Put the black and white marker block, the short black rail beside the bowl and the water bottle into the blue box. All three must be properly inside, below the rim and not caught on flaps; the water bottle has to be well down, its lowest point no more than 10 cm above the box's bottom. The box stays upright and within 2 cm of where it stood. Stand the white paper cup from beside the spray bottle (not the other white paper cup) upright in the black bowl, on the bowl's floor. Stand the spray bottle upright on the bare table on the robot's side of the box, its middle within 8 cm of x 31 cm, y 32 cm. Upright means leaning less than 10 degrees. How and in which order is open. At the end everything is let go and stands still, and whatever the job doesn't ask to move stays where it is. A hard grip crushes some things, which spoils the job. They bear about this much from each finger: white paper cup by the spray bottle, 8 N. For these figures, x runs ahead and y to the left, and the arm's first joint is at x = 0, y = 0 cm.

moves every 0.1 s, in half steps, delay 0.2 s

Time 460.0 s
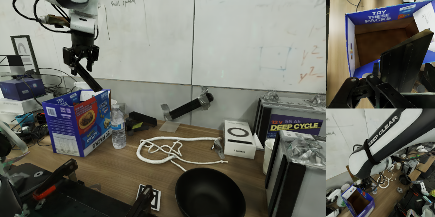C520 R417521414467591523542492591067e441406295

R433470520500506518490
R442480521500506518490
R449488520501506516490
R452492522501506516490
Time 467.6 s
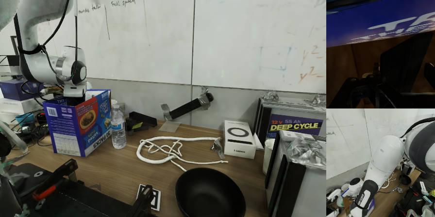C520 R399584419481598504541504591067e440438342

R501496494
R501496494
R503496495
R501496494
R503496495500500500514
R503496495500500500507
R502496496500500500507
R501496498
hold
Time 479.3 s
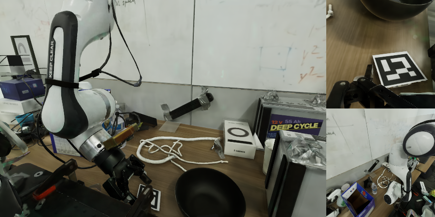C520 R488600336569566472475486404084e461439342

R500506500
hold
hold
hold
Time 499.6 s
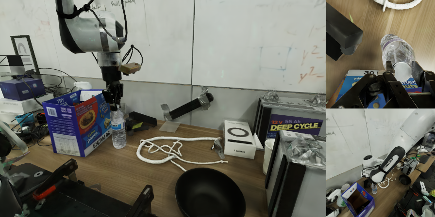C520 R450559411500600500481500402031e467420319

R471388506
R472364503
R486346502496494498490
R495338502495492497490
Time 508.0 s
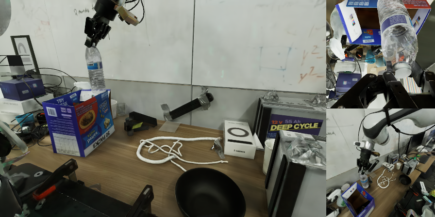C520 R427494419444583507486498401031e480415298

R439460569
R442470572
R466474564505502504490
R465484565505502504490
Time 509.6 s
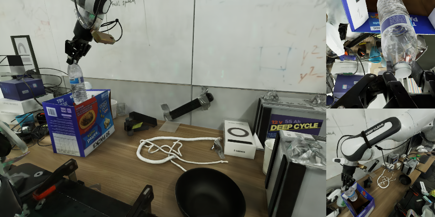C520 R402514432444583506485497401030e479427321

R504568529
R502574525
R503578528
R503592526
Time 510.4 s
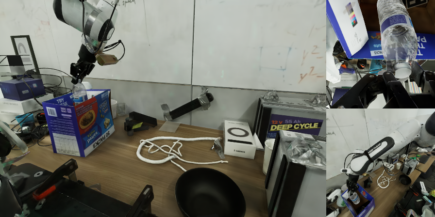C520 R402536433444583507485497401030e483436329

R503570528
R502562529
R501554531
R504548535
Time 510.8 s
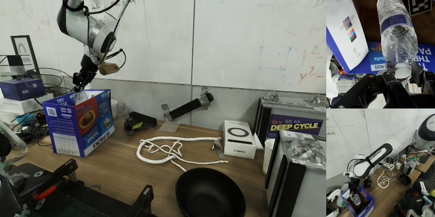C520 R402545433444582507485498401030e485441332

R504544535
R504540533
R504540533
R504538533
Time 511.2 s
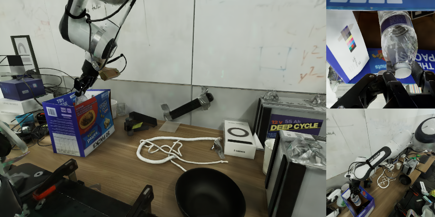C520 R402549434443582507484497401030e485444334

R504540533
R504540533
R503536530
R504530529
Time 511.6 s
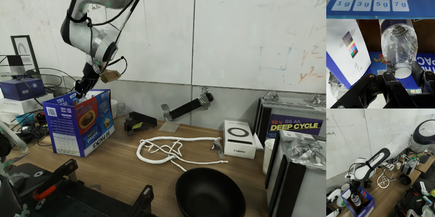C520 R402552435443582507484497401030e485445335

R503526526
R504522524
R504522524
R504522524
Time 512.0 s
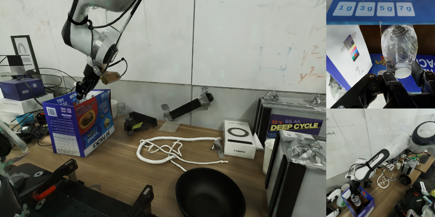C520 R402553435443582507484497401030e485447336

R503520521
R500516515
R500508509
hold
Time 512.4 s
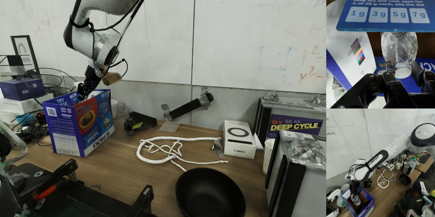C520 R403555438443582508485499401030e485449337

hold
R502496496
R501496494
R501496494
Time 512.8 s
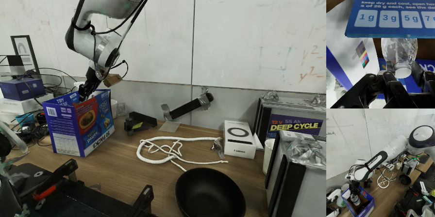C520 R403556439443582508485499401030e485450338

R501496494
R501496494
R501496494
R501496494
R501496494
R501498494
R503498495
R503498495
R504498495
R504500495
R504500497
hold
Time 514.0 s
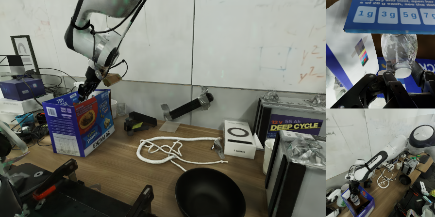C520 R402555438443582508486500401030e485450338

hold
hold
hold
hold
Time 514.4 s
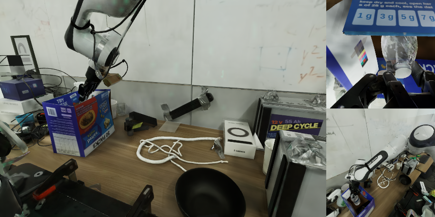C520 R403556438443582508486500401030e485449338

hold
R498500499497500501514
R498500499497500501513
R498500499499502502513
R499498502499502502508
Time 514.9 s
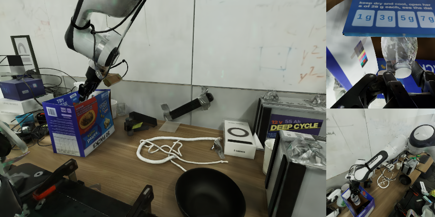C520 R403556438443582507486499401036e485449338

hold
hold
hold
hold
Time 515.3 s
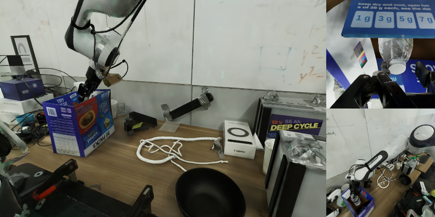C520 R403555438443582508485499401044e485449337

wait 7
R497462501
R497422501
R493404525503496488508
R492402549505492471508
R487418569507490461506
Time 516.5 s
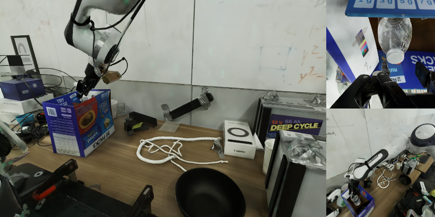C520 R401548439441581508485499401046e484447337

R480434586508488455500e396476538
R483454589509490453500
R489466594509490453500
R495476595508490455500
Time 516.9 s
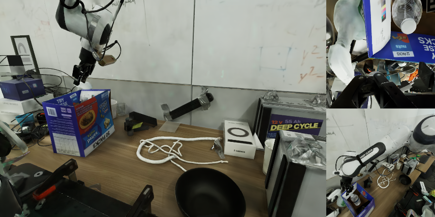C520 R397535448454589507492504400052e474442339

R501480591508492460500
R505488573505496469500
R504496566504496473500
R507506561502496477500
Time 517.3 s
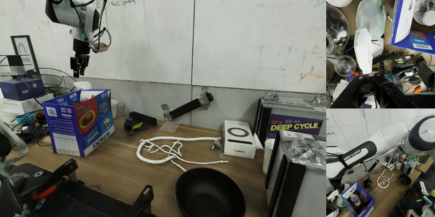C520 R393528458471595509498509400052e461443344

R506512558501496478500
R502514552502498481500
R502516547501498483500
R505518542503498484500
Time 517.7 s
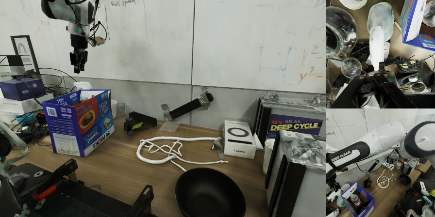C520 R393525463479597509502509400052e453446347

R506518538502498486500
R507520536502498486500
R508520535502496486500
R510522531502496486500
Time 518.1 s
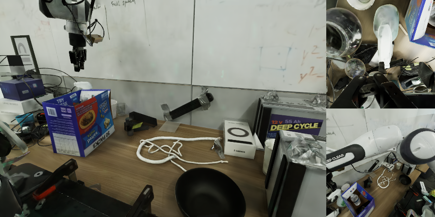C520 R391524467483598509503510401052e448450349

R510524527501496487500
R512526521501498489500
R514528518502498492500
R517528517502496492500
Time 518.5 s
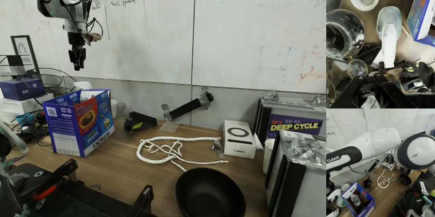C520 R390523469486599509503510401052e445452351

R517528515502496492500
R512524512501496494500
R505516509
R500508504
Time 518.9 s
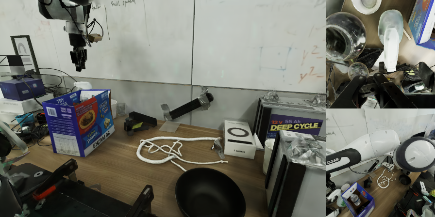C520 R392526470488599510504510401052e444454351

hold
R501496498
R504494497
R504496497
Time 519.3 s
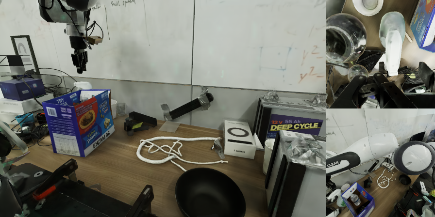C520 R392527471489599510505511401052e443456352

R502498496
R502498496
R502498496
R502498496
R502498496
R502498496
R501528503502498492500
R500558509504496486500
R498574514506494483500
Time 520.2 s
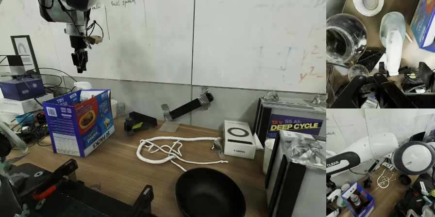C520 R393528471490599510506511401052e442457352

R491586515507496486500
R486582520509496491500
R487572523509498495500
R490554522509500500500
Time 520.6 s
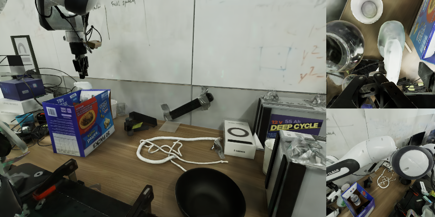C520 R394537471498599510510510401052e441459353

R492544518508502502500
R490536517507504503500
R489534515505504503500
R488534512505504503500
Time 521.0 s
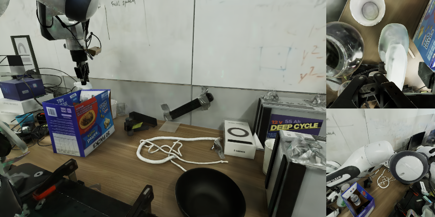C520 R394544472499599511511511401052e440462354

R488532512505502503500
R485532513505502503500
R485532513505504503500
R485530513507504503500
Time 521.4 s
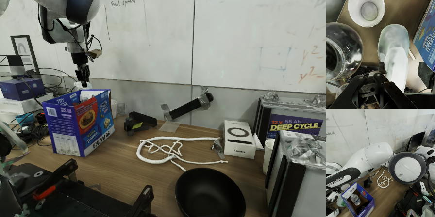C520 R394547472499599511511511401052e440464355

R486524516507504503500
R487518514507504503500
R488514512505504503500
R486512511505504503500
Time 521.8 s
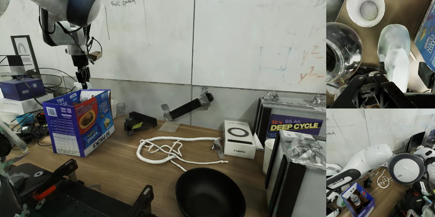C520 R394549472499599511511511401052e440465355

R486512511505504503500
R489512510505504503500
R493510506
R496506503
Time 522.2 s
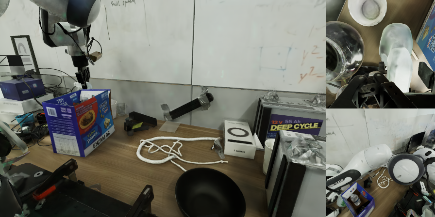C520 R393550473498599513511513401052e440465355

hold
hold
hold
hold
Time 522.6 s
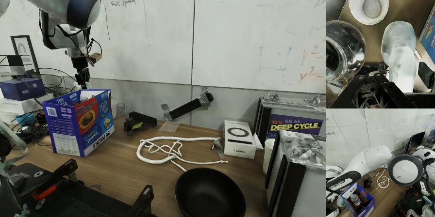C520 R392551474498599514509514401052e440466355

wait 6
R501496498499500497460
R501496498499500497460
R501496498498500499460
R501498498498500499460
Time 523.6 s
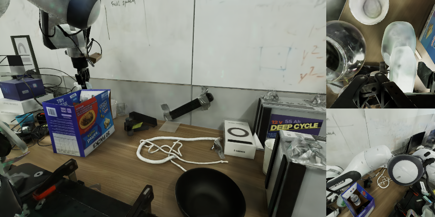C520 R392551474498599514510514401040e440466355

R503498499498500499468
R504498497498500499470
R504498497498500499471
R504498497498500499471
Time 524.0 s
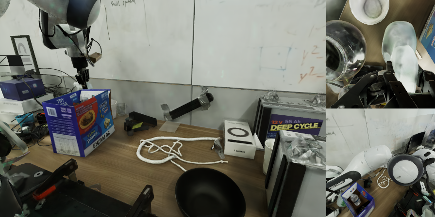C520 R392550474498599514510514401029e439466355

R501498498
R501498498
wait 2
R498464499
R494430499
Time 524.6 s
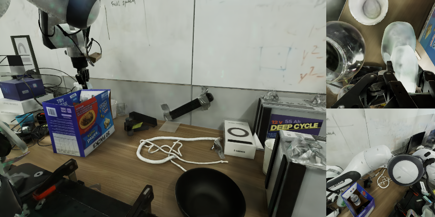C520 R392550473499599513510513401029e439465355

R488390501504500502490
R480358504505498504490
R474336503508498506490
R472330503509498509490
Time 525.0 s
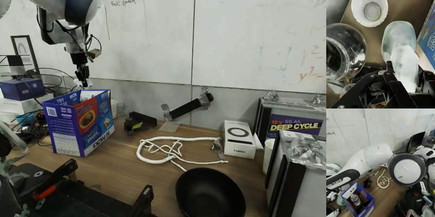C520 R393541474501599514509514401029e438462354

R474332499511498510490
R478336496511498510490
R487340490509498509490
R497342483509496509490
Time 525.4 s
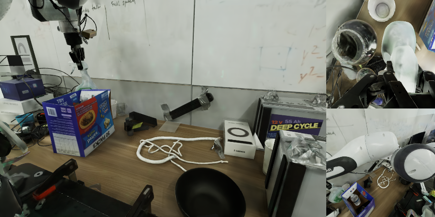C520 R390516475500598520509520402029e437453350

R508346473507496508490
R520348463504496506490
R523360440497496505490
R524370421492494503490
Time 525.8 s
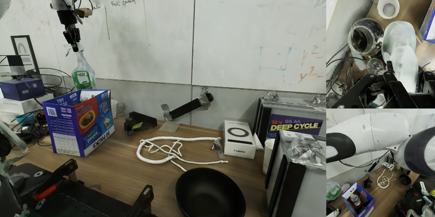C520 R391493472499597524507524403029e438444346

R519406407492492503490
R515438401495492502490
R518466400496492503490
R522486396499494502490
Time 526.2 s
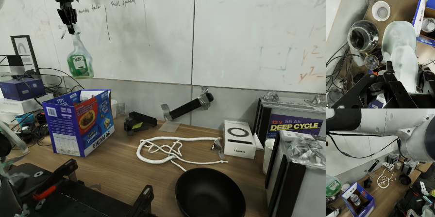C520 R394476462498598520507521402029e442434339

R525494395
R525498395506496501490e543402375
R520498419507496499490e527424396
R520498419507496499490
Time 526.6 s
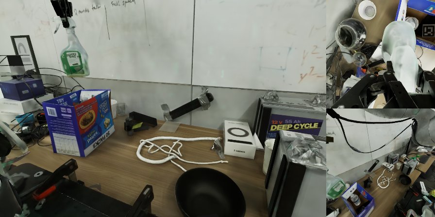C520 R397474447496599517508517402029e448423328

R517498417509496500490
R517492411511496501490
R517490431512496499490
R522488429512496497490
